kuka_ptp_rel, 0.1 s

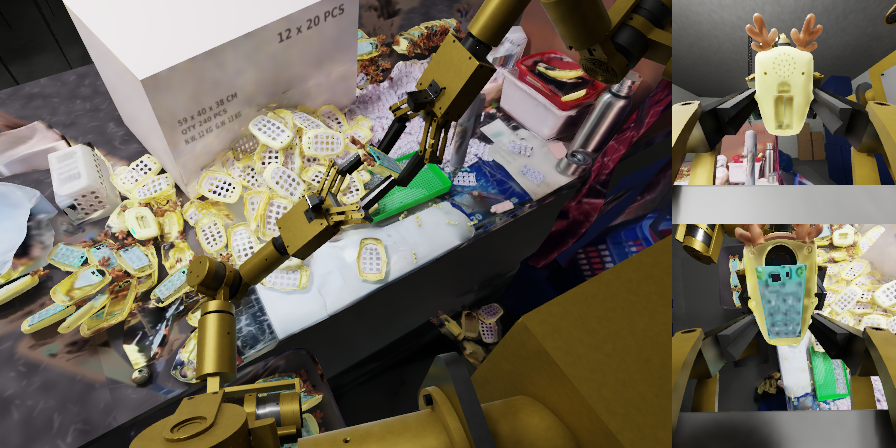R joints -4 89 55 -65 65 110 -16, 394 27 358, 4 47 -88, 99 -11 -1, 66. L joints 54 90 -85 -53 -130 79 100, 396 48 372, -6 -80 60, -100 7 0, 66. Camera -33 356 927, 52 -26 -81, -46 -89 0

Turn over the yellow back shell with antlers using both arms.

R: PTP_REL {A1 -3.63, A2 -2.88, A3 1.48, A4 -5.57, A5 1.52, A6 -2.25, A7 0.98}
R: GRIP(62.2)
L: PTP_REL {A1 0.33, A2 -3.09, A3 2.30, A4 -5.87, A5 1.72, A6 -3.82, A7 -5.02}
L: GRIP(55.7)
